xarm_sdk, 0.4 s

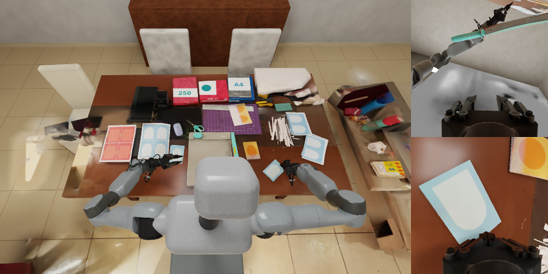R 441 -516 21, 50 11 -86, 85 16 51, 0. L 373 153 275, 4 -96 29, 96 -5 -28, 40. Camera -114 13 1398, 49 0 -87, 0 -100 0
right.set_servo_cartesian([440.8, -516.3, 21.4, 149.3, -0.7, 101.1])
right.set_gripper_position(0)
left.set_servo_cartesian([373.4, 153.2, 274.5, -44.4, 66.5, -134.6])
left.set_gripper_position(377)

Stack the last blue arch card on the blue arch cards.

right.set_servo_cartesian([465.3, -474.5, 26.9, 145.4, 3.3, 107.3])
left.set_servo_cartesian([373.4, 153.1, 274.5, -44.4, 66.5, -134.6])
left.set_gripper_position(376)
